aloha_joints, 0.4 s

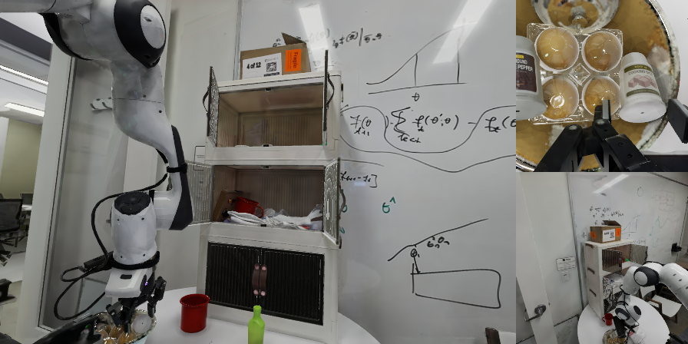R joints 9 54 5 -113 149 168 -35, 497 123 89, 34 26 -91, 93 -25 28, 56. Camera 3 -410 423, 91 41 8, 41 -91 4
[0.149, 0.935, 0.082, -1.973, 2.596, 2.930, -0.609, 0.64]

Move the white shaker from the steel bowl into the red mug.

[0.173, 0.948, 0.070, -1.949, 2.592, 2.940, -0.585, 0.64]
